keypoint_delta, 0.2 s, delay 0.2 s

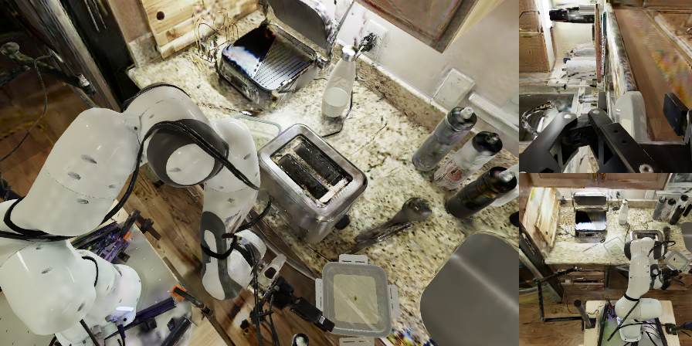R 169 867 34, 83 3 -56, -2 100 2, 56. Camera 872, 0 88 48, 100 0 0

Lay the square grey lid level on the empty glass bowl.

R500499500498541500500460498
